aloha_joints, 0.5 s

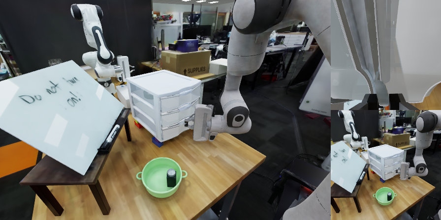R joints -7 43 -15 -132 112 83 -35, 511 -2 129, 63 78 0, 0 0 -100, 11. Camera 74 387 536, 74 -45 -50, -54 -84 -3
[-0.114, 0.745, -0.267, -2.299, 1.958, 1.450, -0.609, 0.14]

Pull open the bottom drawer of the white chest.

[-0.156, 0.703, -0.307, -2.451, 1.864, 1.389, -0.717, 0.08]
